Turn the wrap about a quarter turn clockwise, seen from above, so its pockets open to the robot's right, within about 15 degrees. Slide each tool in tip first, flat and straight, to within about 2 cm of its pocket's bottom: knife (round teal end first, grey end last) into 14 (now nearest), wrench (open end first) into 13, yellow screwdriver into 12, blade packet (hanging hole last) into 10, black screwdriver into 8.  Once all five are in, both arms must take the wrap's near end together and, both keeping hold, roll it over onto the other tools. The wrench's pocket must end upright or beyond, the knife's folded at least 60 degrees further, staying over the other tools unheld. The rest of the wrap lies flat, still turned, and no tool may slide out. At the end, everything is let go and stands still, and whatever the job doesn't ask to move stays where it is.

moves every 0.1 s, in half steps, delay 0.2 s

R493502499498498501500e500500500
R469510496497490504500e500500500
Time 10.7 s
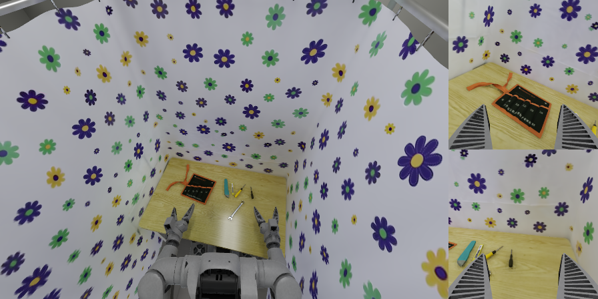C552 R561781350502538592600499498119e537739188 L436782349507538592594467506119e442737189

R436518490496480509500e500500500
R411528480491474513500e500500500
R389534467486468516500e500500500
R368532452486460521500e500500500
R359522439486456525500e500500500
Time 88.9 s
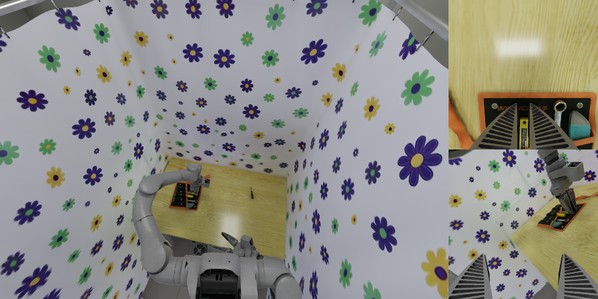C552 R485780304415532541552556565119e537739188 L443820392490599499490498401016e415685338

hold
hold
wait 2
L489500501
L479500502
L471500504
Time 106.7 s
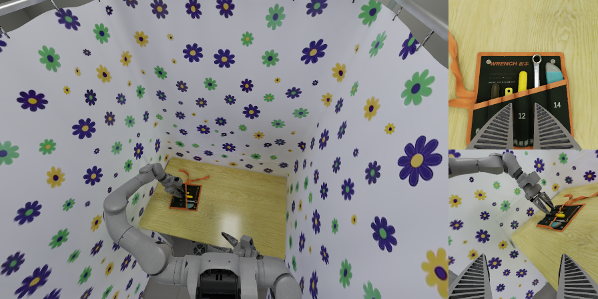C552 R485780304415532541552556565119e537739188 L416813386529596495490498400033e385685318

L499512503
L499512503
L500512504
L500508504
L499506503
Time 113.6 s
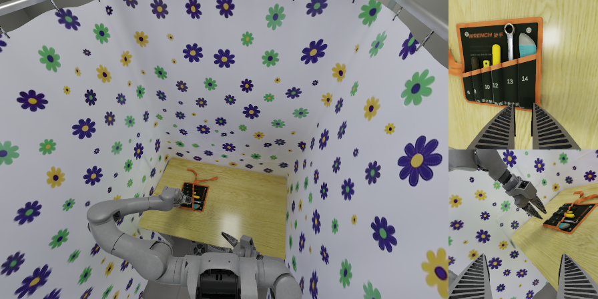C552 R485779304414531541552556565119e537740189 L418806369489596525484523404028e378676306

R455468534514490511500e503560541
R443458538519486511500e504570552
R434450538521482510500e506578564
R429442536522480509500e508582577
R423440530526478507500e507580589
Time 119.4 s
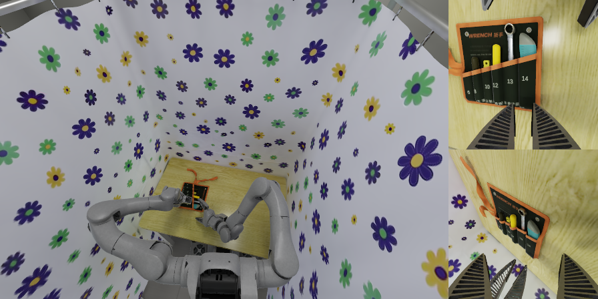C552 R452804356437552557489567427119e556698340 L418805369489596525484523404028e378677307

R489508505490500503460 L500512500500500500526
R479516513481500503460 L500522500500500500526
R466518526472502507460 L499530498498500501514
R460522532466502508479 L501534497
R461520533466502508488 L502534495
R462518535466502508500 L500530491
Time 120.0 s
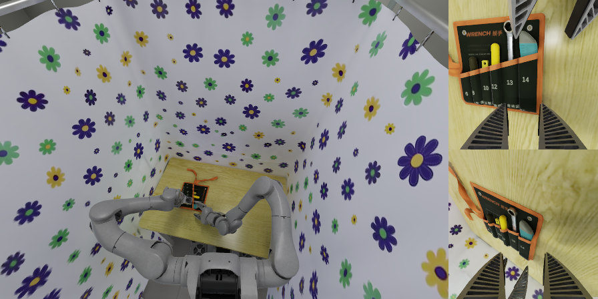C552 R447809358435559548489555417061e558698339 L418809370488596526483524404053e379678308

R476510523480502505500 L501518493
R478510518482502505500 L502514495
R472516512476502505500 L501512497
R473512518480502505500 L502512495
R483514511487502505500 L502512495
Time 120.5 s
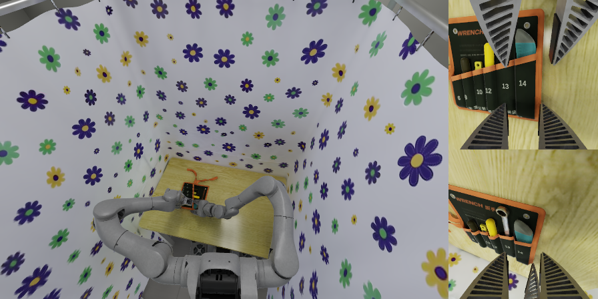C552 R440814363433566533487534407054e561699339 L418814370488596525483523404053e380681311

R487514505491502505500 L500514496
R487512500493500504500 L500512496
R490510498 L502510495
R492510497 L504508496e507492505
R493510495 L503506496e507492505
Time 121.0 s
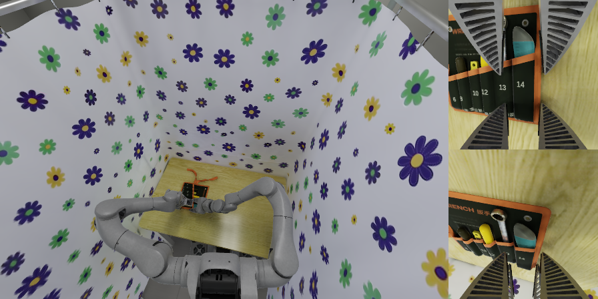C552 R438818366432568528486526404054e561703339 L418817370488596525484523404053e380682312

R495510494 L503502501
R495510494 L504506498
R497510495 L504508496
R498506496 L504506496
R498502496 L504504496
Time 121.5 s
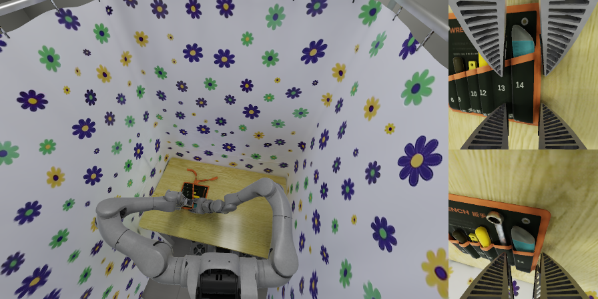C552 R437820366431567528486525404054e560705339 L417818370488596525484523404053e381682313

R497502495 L504502496
R497502495 L504502496
R498502496 L504502496
R499500498 L504502498
hold
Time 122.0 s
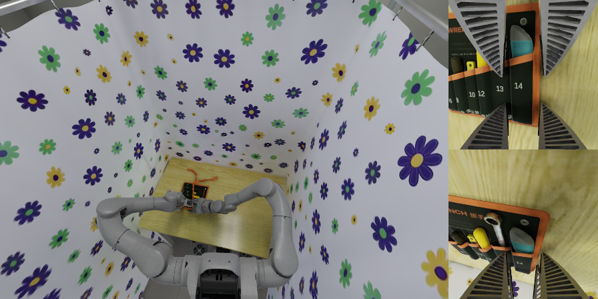C552 R437820366431567527486525404054e560706339 L418818369488596525484523404053e381682313

hold
hold
R499500498500500500495 L500500500500500500495
R499500498500500500495 L500500500500500500495
R500500500500500500490 L500500500500500500490
R500500500500500500490 L500500500500500500490
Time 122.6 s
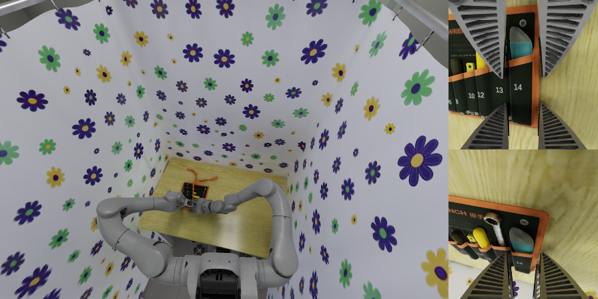C552 R436820366431567527486525404050e560706339 L418819369488596525484523404050e381682313

R500500500500500500490 L500500500500500500490
R500500500500500500490 L500500500500500500490
R499500498500500500490 L500500500500500500495
R500500500500500500490 L500500500500500500495
R500500500500500500495 L500500500500500500495
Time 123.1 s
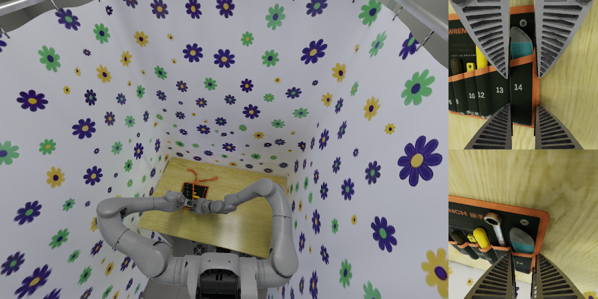C552 R436820366431567527486525404038e560706339 L418819369488596525484523404039e381682313

R500500500500500500495 L500500500500500500505
R500498500494502501495 L500498500494500501500
R501494502487502502505 L500494500487500502500
R502492504477500503500 L499492503479500502500
R501488506471500504500 L500488504473500505500
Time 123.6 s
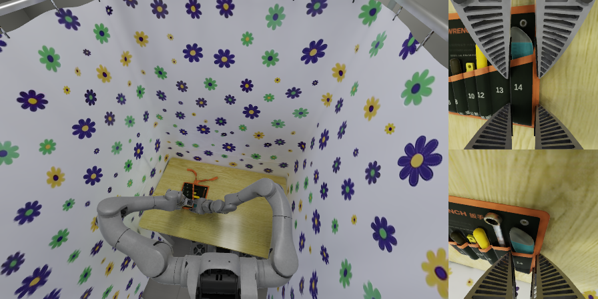C552 R436820366431567526486522404038e561706339 L418818369488597522484520403039e383681315

R503488510469502505500 L502488508470502506500
R505488513469502505500 L503488514470502506500
R505490513469502505500 L502490513470502506500
R502490513469502505500 L501490511471502506500
R502496508483502502500 L500496509484502504500
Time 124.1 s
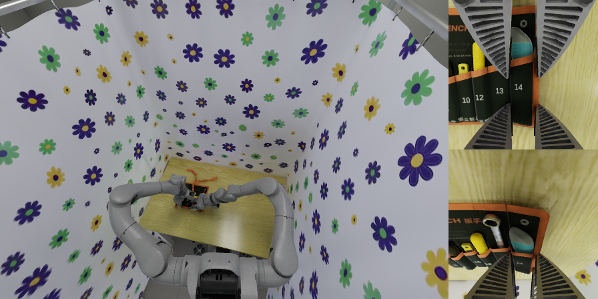C552 R436817366428569507486496401038e563706338 L418816370484599495484493402039e394676324

R503500505 L501500506
hold
hold
hold
R506492499498500501514
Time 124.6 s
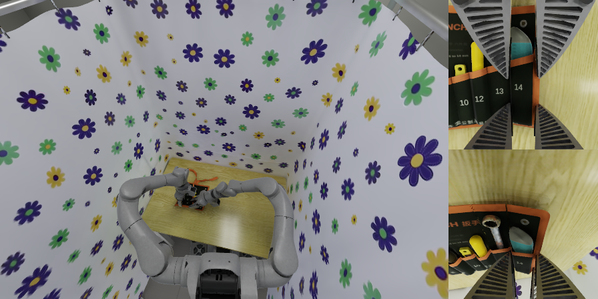C552 R437816367427568501485486402038e563708338 L418815371482597486483483403038e401677330

R513484498498500501506
R519474497514500497500
R522470495529500494500
R517470489536500495500
R510472488540500495500
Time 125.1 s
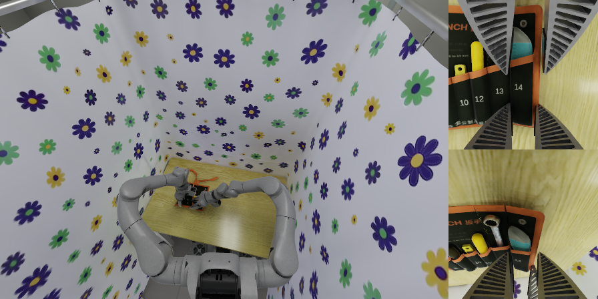C552 R439814366428569505485491402044e566705338 L418815371482597486483483403038e401677330

R502480486539500494500
R496484484539498494500
R495492482539498494500
R495498480539498494500
R494502479538498492500
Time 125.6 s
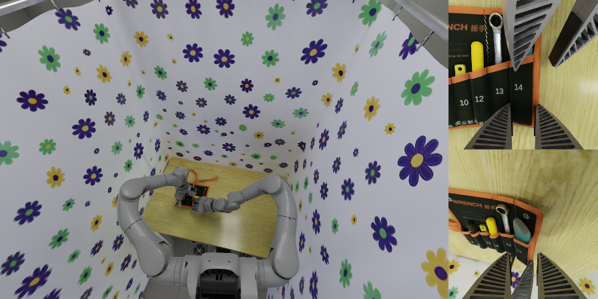C552 R441809364432567530484527405044e565697338 L418815371482597486483483403038e401677330

R492508475538498492500
R490514476538496492500
R488520477538496492500
R485522483532498493500
R483526488524498495500
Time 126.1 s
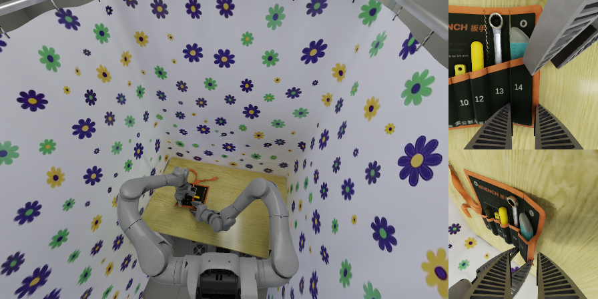C552 R440810361436556553487560421044e552702339 L418815371482597486483483403038e401677330

R487526497519498497500
R489524501514498497500e495560489
R492516502510498497500e510552493
R499512507
R499508512504502500500
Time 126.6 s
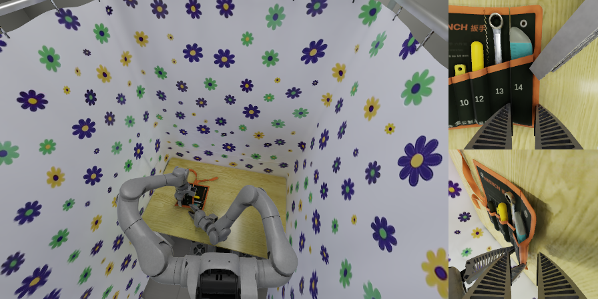C552 R437815360437548562491574434044e542715338 L418815371482597486483483403038e401677330

R496506511
R496504506504500500500e515530495
R498504510e521532494
R504510512
R502508513
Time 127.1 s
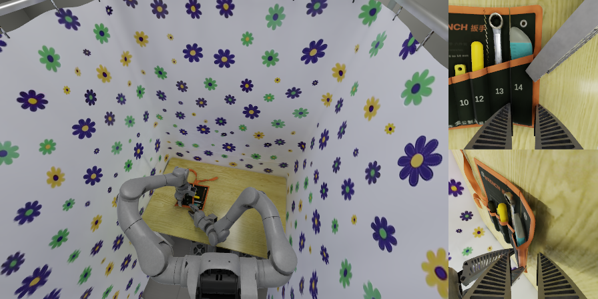C552 R436817362437546563491577436044e544721336 L418815371482597486483483403038e401677330

R498502510
R499500507e512514496
Re512514496
hold
hold
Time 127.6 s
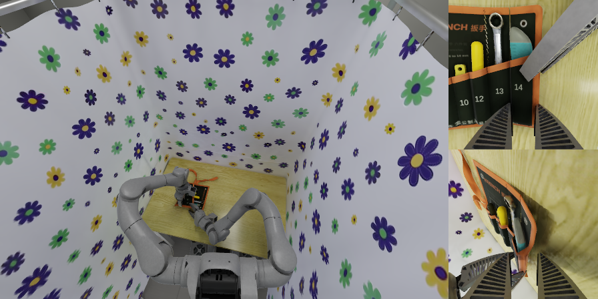C552 R436818364438546564491577436044e546724336 L418815371482597486483483403038e401677330

R497498499
R497498499
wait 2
R500500500502500499493
R500500500502500499493
R500498500500500500486
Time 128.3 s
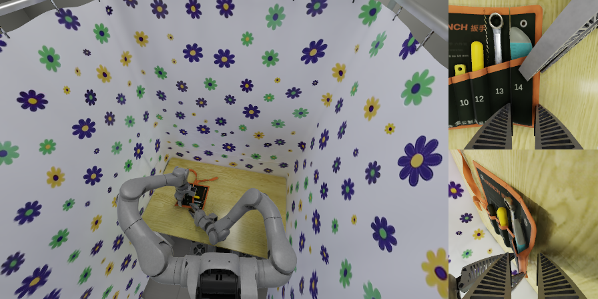C552 R436818364438546564491577436042e547725335 L418815371482597486483483403038e401677330

R499498503500500500486
R501500502500500500486
R501500502500500500486
R500500500500500500486
R500500500500500500493
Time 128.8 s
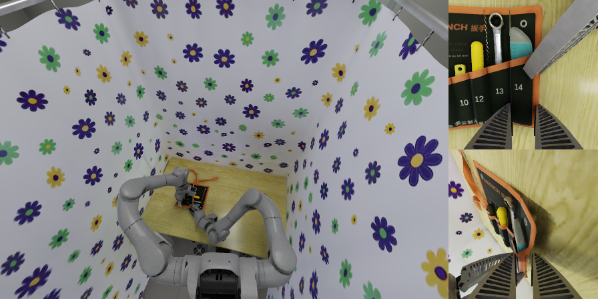C552 R436818364438545564491577437025e547725335 L418815371482597486483483403038e401677330

R501500502500500500493
R501500502500500500493
hold
hold
hold
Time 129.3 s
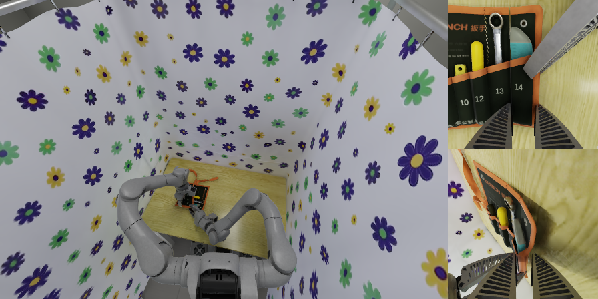C552 R436818364438546564491577437025e547725335 L418815371482597486483483403038e401677329

L500494500500500500515
L502486499500500500515
R500500500500500500486 L500478496514500497510
R500500500500500500487 L500476491527500495500
R500500500500500500493 L500478487535500494500
R500500500500500500493 L500482487538500492500
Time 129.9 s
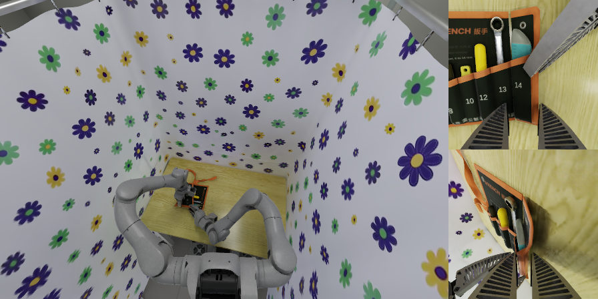C552 R436818364438545564491577437023e547725335 L418812371483598492483489402052e397675326

R500500500500500500493 L503490483538498492500
L503496485540498491500
L503508487529500492500
L509512491521498492500
L505508497512498496500
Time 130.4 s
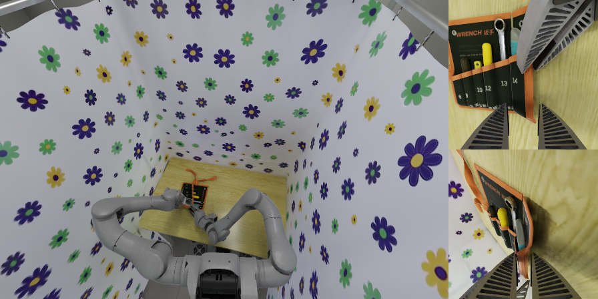C552 R436818364438545564491577437023e547725335 L417811367488596525483523404052e380677310

L503512492504500498500
L502514499504500498500
L504516498e504500507
L504512496502500499500e507496510
L502510499
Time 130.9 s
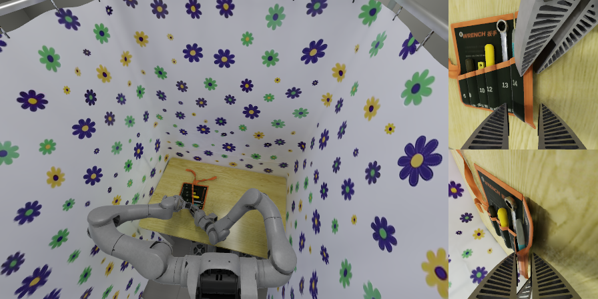C552 R436818364438545564491577437023e547725335 L417813368490594534485532407052e376682305

L502512499
L501514497
L504510494
L504506494
L504506494
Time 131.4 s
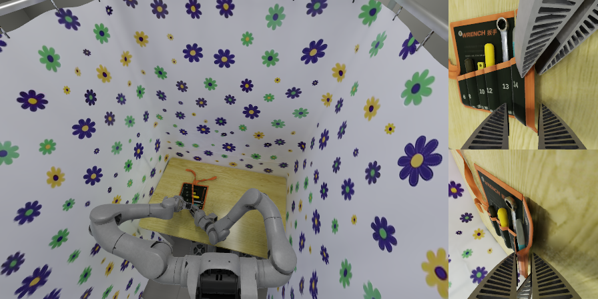C552 R436818364438545564491577437023e547725335 L417815369490593535484534407052e377682307

L504504494
L504504494
L504504494
L503502496
hold
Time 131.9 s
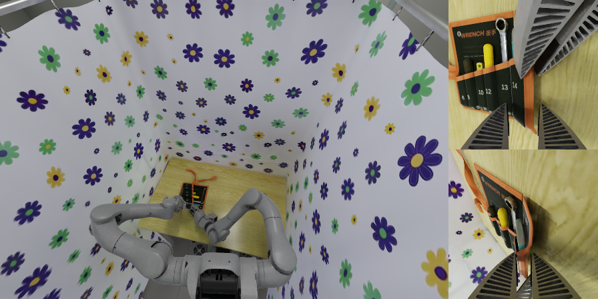C552 R436818364438545564491577437023e547725335 L418816368490593535484533407052e377682308

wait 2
L499500498500500500495
L499500498500500500495
L500500500500500500491
L502500499500502500491
L502500499500502500491
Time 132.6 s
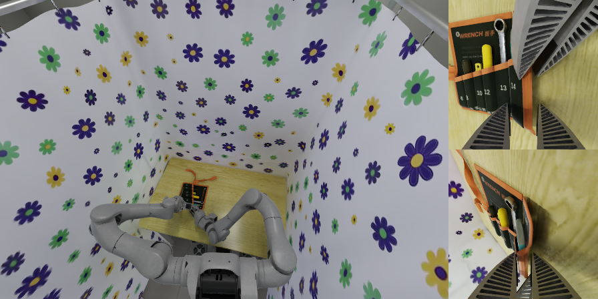C552 R436818364438545564491577437023e547725335 L418816368490593534485533407045e377682308

L500498504500500500491
L500498504500500500491
L499500503502500499491
L501500502502500499495
L501500502500500500495
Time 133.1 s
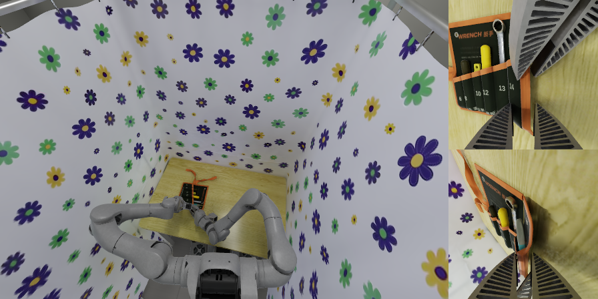C552 R436818364438545564491577437022e547724336 L418816368490594534485532407036e377682308

R501498502496500500490 L500496504501500502495
R500494504492500502490 L500494504500500500506
R500492504486500503490 L499492503
R502490504484500504490 L500492504
R503488505481500503490 L501490506500500500506
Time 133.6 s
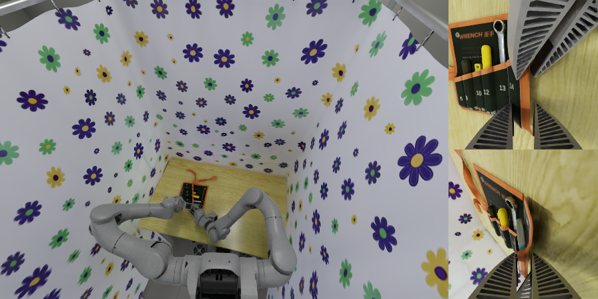C552 R436818364437547562491574434022e549723336 L418816368490594534485532407034e377682308

R501486506481500503490 L501488506
R502486508479502504490e536476504 L499488507503500501506
R502486508476502505490e538478503 L500488509
R502486508474500506490 L500486509500500500506e509480504
R501484511472500507490 L501484511e509478504
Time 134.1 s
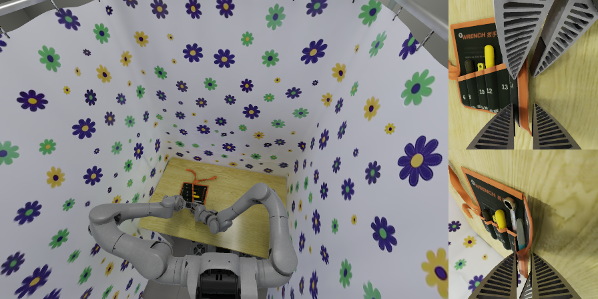C552 R437816365436556553489562422022e556716338 L418814368491594534485532407030e378681307

R500482513471502506490 L501480515501500502506
R501480515471502506490 L500480518
R499478516470502506490 L500478518498500501506
R500478518468502507490 L499478521494500501500
R502476521468500507490 L501476524484500504506
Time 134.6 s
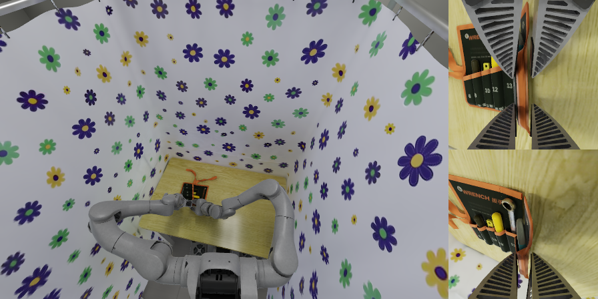C552 R437813367434565537487539409022e564709338 L419810370490594533484531406024e380677309

R503474523468500507490 L502476526473500505500
R505476527467502506490 L502478530470502506506
R503478528467502506490 L502480530470502506500
R504480529470502506490 L503484532470502506500
R506484530470502506490 L505486531470502506500
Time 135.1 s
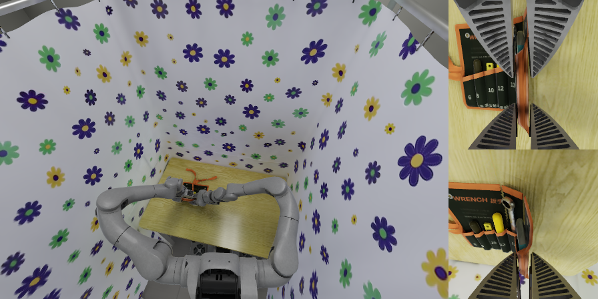C552 R438807372430569517485510402022e569706337 L419805375487598513484510402022e389669316

R506488529471500506490 L505490531474500506500
R504492529472500503490 L503494532476500505500
R503496528472500503490 L502498530478500505500
R503500528475500504490 L502500530480500505500
R502504526481502503490 L503506528487500505500e570522536
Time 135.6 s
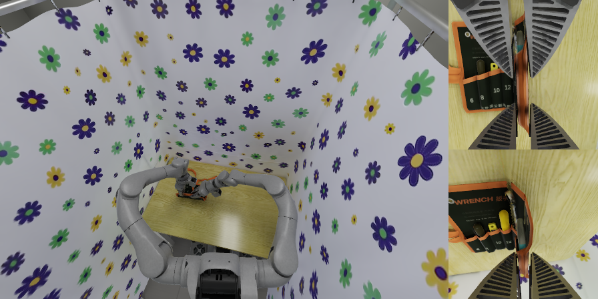C552 R439803380427568499486484402022e565708338 L421801383483598489483486402022e407669329

R503506523486502503490 L502508526490500503500e565520527
R501506520489502501490 L502504526495500503500
R500508518491500500490 L503508523496500502500
R500510513494500501490 L500510518
R499512512 L501510515496500502500e540516513
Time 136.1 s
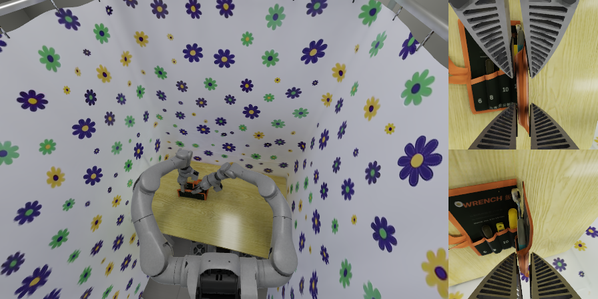C552 R440803386425566491486471406022e558714338 L422801390481596479484476404021e421674337

R499508503 L499508507498500501506e533508508
R499506498 L500504504
R498504496
R498504496
R497504495
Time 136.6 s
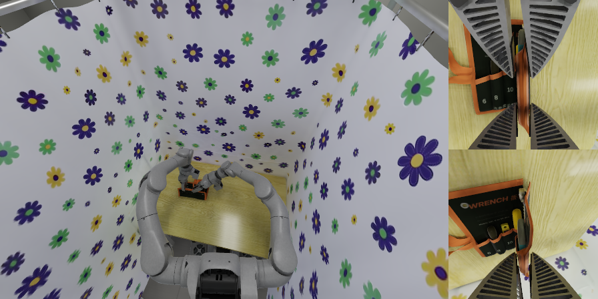C552 R441804389425565490485469406022e554717338 L422802393481596478484475405021e427677339

R497504495
R498502496
R498502496
R498502496
R498502496
R498502496
R498502496
R498502496
R501506502502498499509 L503506505502498499509
R504512507506496499500 L504508512504496498500
R504514512506496499500 L505512515
R504514512 L505512513e529514508
R505514509 L506512512e533516508
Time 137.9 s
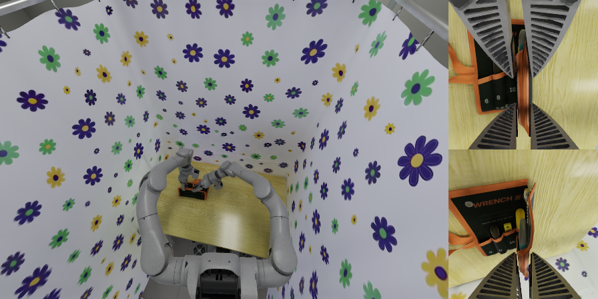C552 R441805390425565491487471405022e553718338 L422803394481596479485476404021e427678339

R503516510 L507510514
R503518510 L505514515
R505520509 L507518514
R504516504 L506514508
R504516503 L505516506e524516503
